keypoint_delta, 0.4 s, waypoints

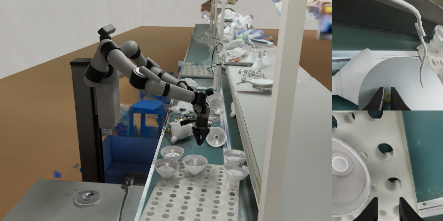R 168 720 1508, -6 100 -8, 46 9 88, 18. L 257 698 1903, 57 37 -73, -40 -65 -64, 6. Camera 879, 0 34 94, 100 0 0

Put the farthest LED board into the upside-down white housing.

R487468478527504595537470595 L499501440471432472472430452
